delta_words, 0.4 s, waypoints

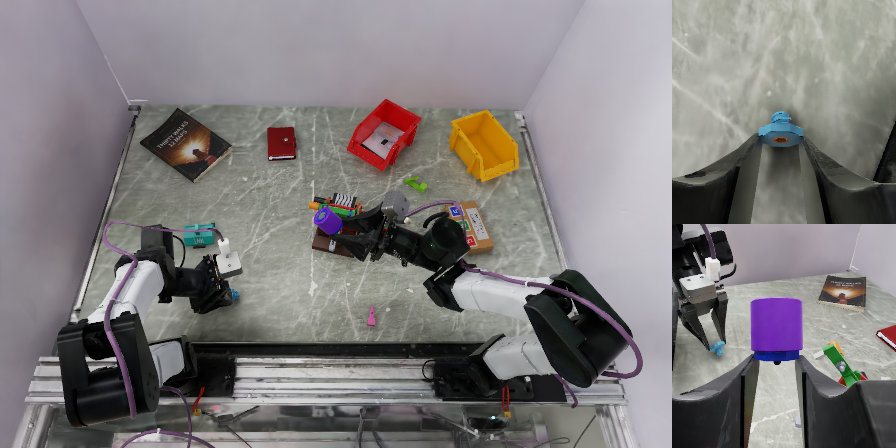R 31 739 438, -94 -14 31, 32 -5 94, 32. L -208 919 373, 70 67 24, 34 -2 -94, 32. Camera 953, 3 85 52, 100 -3 0

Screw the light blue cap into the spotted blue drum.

R left 1 up 6 tipaway 12 ccw 3 tipright 10 close 32 L right 14 up 68 away 10 tipnear 10 ccw 6 tipright 2 close 32
